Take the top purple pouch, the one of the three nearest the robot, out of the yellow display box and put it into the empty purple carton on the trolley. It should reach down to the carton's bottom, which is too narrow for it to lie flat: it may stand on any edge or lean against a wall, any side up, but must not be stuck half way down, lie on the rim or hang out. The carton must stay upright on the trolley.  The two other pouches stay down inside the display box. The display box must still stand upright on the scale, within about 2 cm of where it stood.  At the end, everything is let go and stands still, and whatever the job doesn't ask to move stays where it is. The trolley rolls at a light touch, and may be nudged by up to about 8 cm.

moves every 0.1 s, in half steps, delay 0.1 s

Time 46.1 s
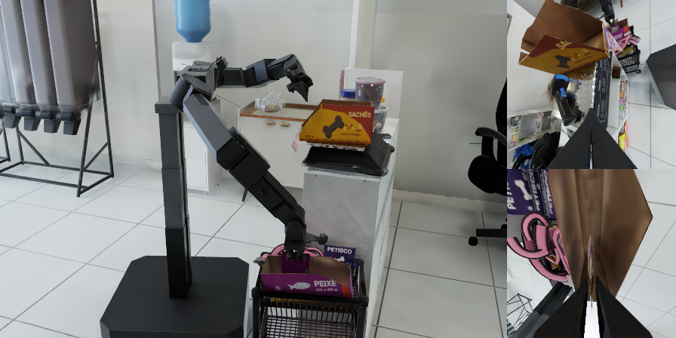C520 R541720621504597524484525404011e493611612 L561615771530567433419555519000e505596862

R500556504
R494546498
R498540498e503540516
R500530500e498532512
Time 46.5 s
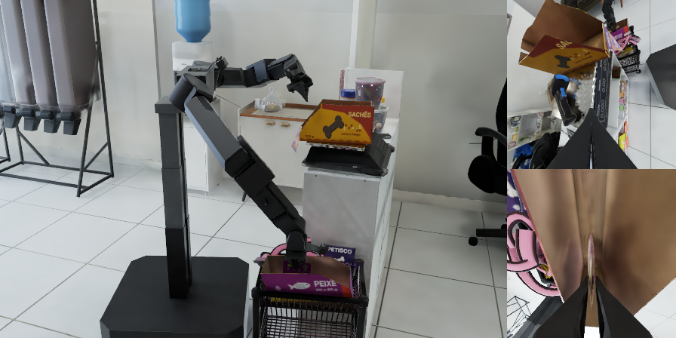C520 R542729623504597524484524404011e497618617 L561615771530567433419555519000e505596862

R498524500
R498512494
R500504492
R496502494
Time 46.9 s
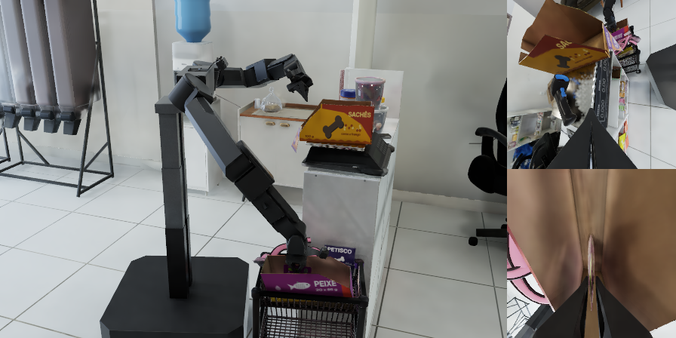C520 R542734624504597524484524404011e497623619 L561615771530567433419555519000e505596862

R496502496
R496502498
R496502498
R496502498
R496502498
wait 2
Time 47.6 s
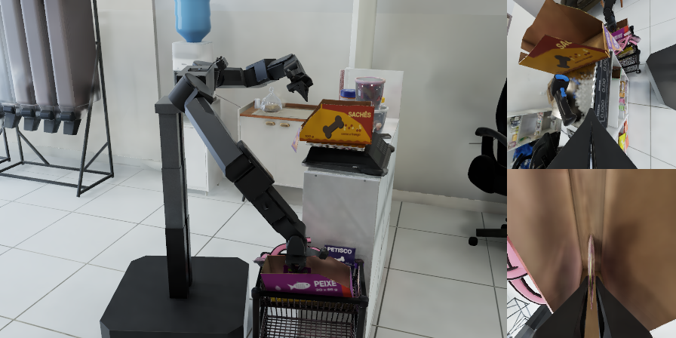C520 R542734623504597524484524404011e497623619 L561615771530567433419555519000e505596862

R500498500500500502516
R500498500500500502516
R502498500500500500511
hold
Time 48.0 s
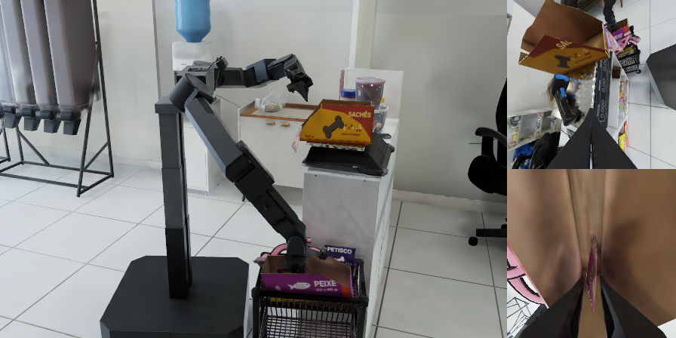C520 R542734623503597523483524404025e497623619 L561615771530567433419555519000e505596862

hold
hold
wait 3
R500486498
R500476494
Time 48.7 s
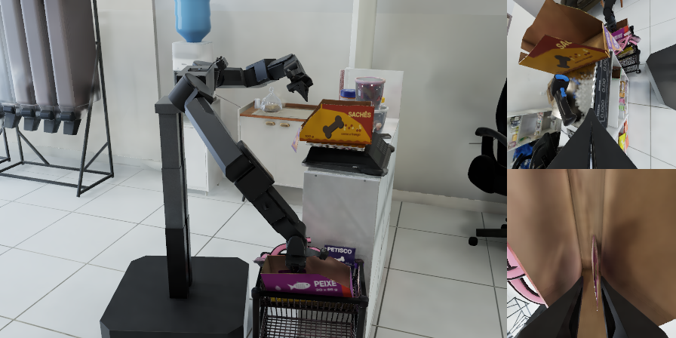C520 R542734623503597523483524404026e497622619 L561615771530567433419555519000e505596862

R498444490
R497412480
R495398474
R489404478
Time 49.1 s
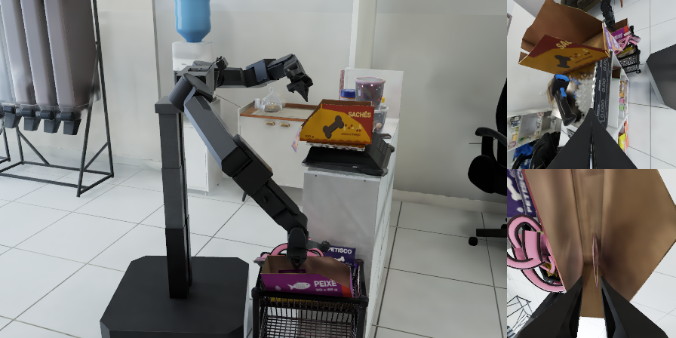C520 R542723620503597523483523404026e494615614 L561615771530567433419555519000e505596862

R490422494e453452464
R494436498e457464472
R500454504504500496500
R492472500
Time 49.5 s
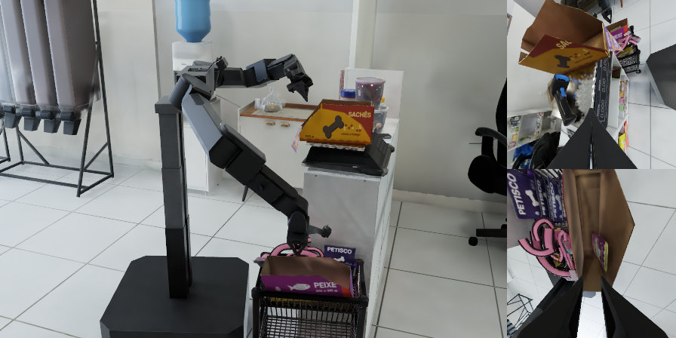C520 R542710617503597523483524404026e487607608 L561615771530567433419555519000e505596862

R496480502
R500486500
R498490500
R498490500
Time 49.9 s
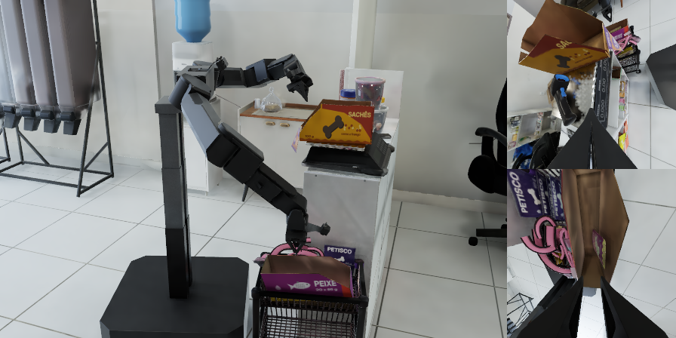C520 R541708617503597524483524404026e485605607 L561615771530567433419555519000e505596862

R498490500
R498490500
R500492498
R500496500
hold
